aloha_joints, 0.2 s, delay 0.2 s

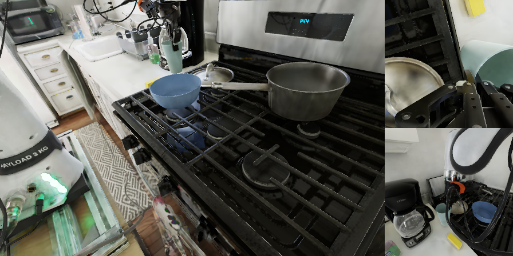R joints 3 13 15 -121 3 139 33, 560 202 151, 4 13 -99, 28 95 14, 4. Camera 117 -498 371, 44 66 -62, 77 -63 -12
[0.052, 0.226, 0.268, -2.115, 0.059, 2.425, 0.570, 0.05]

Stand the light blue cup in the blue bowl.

[0.040, 0.222, 0.280, -2.103, 0.068, 2.406, 0.550, 0.00]
